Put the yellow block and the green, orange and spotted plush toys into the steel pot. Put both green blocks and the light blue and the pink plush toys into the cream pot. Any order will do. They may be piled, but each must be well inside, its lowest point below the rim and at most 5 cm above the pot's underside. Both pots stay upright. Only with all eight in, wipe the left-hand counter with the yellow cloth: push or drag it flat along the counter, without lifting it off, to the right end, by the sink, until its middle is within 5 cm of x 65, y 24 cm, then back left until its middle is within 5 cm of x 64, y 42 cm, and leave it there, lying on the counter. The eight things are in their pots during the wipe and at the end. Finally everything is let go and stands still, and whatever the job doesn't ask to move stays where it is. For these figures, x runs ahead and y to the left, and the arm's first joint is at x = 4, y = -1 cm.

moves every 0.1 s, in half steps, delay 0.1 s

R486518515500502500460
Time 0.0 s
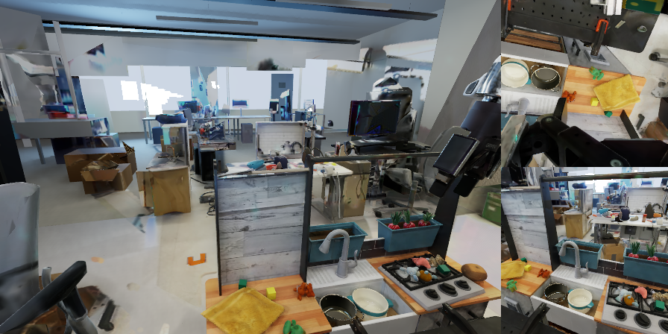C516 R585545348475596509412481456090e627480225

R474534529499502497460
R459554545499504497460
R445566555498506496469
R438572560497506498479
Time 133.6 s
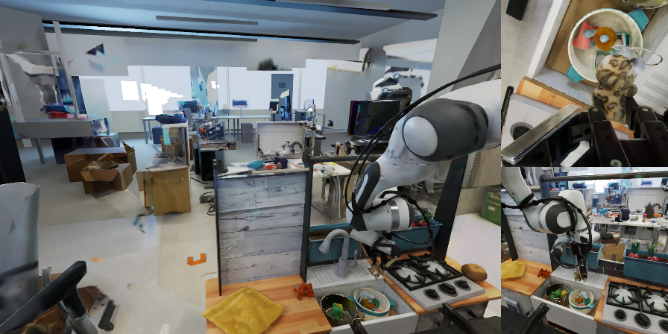C516 R616653433512599501438506579025e590508350

R434490451497500501490
R452490457
R448492455497502501490
R447494454496500502490
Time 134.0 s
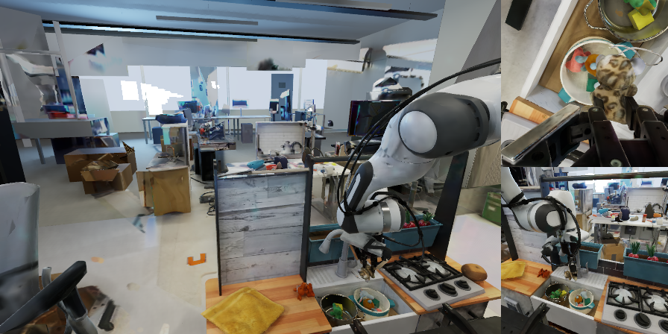C516 R604654429510600499435507575025e586506348

R437498450494500501490
R456496457
R459514460496500500490
R461532461494500501490
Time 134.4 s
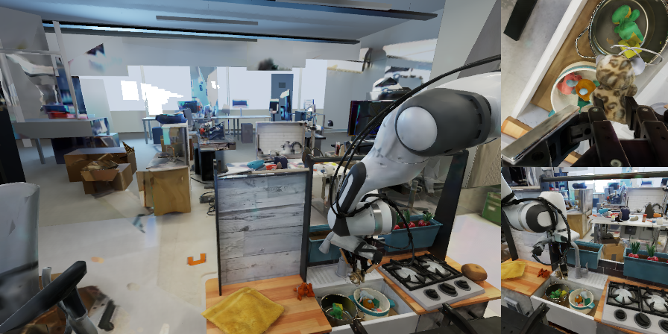C516 R593655424507600497431507572025e583506347

R459548460492498502490
R473572468492496502490
R488590478493496500490
R499604490494496501490
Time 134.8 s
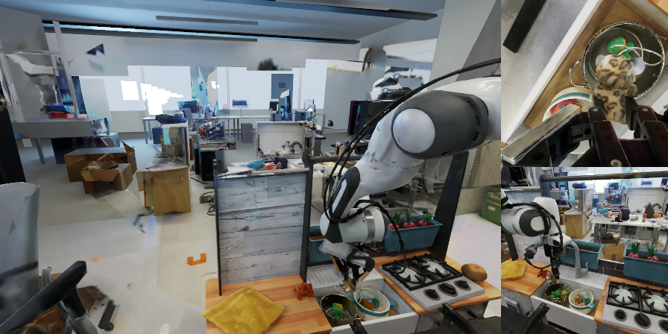C516 R585661419505600493428508569025e582508347

R511584502
R516588508499498502490
R516586513500498500490
R514578511
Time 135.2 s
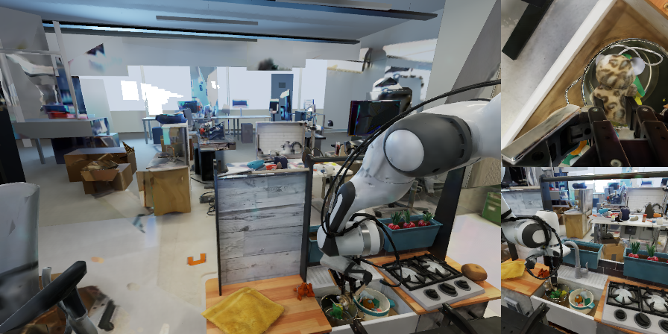C516 R583674417503599489425510565025e582518351

R515578510
R516572508
R518566509
R520558510506502499490
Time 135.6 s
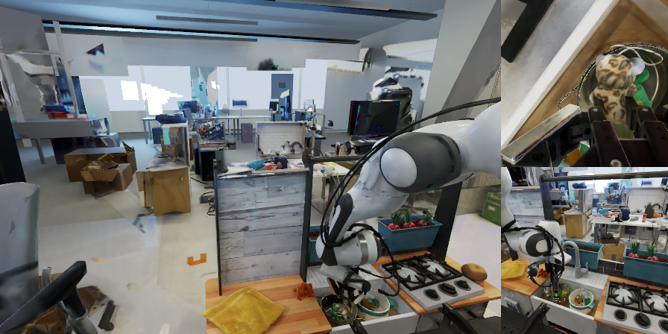C516 R582683416503599487424511564025e582525353

R519542512506504499490
R520536510506504499490
R520532510506504499490
R519532507507504497490
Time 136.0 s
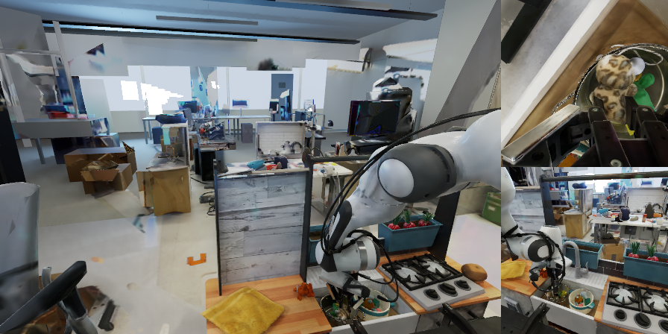C516 R583687416503599487424510564025e583530354

R519534507507504497490
R520536506507504497490
R520536506507504497490
R520530506507504497490
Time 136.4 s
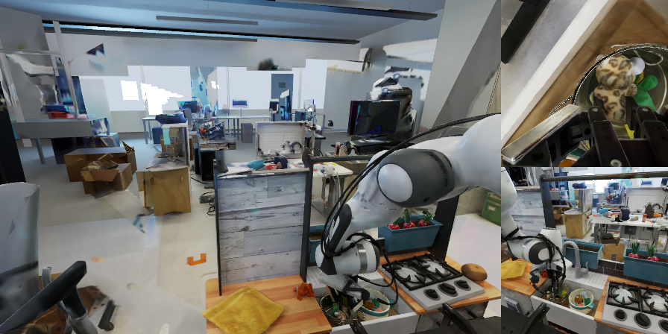C516 R583689416503599487424510564025e583532354

R519522507506504499490
R519516507506504499490
R519514507506504499490
R520512506505504496490
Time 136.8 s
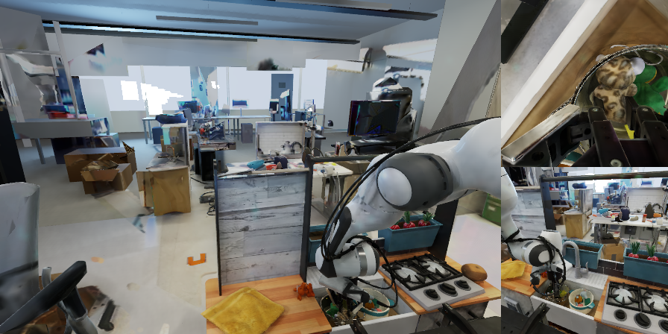C516 R583691416503599488424510564025e583534354

R520512506505504496490
R517512504505504496490
R515508503504504498490
R511504502
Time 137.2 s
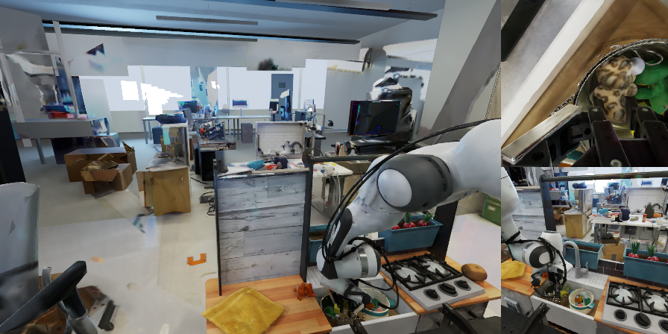C516 R584693417503599490424509564025e584534354

R503500502
hold
R497496501
R497496501
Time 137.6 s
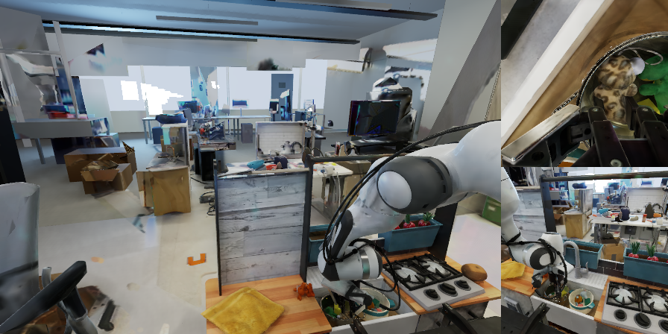C516 R585693417503599490424509565025e584535355

hold
hold
hold
hold
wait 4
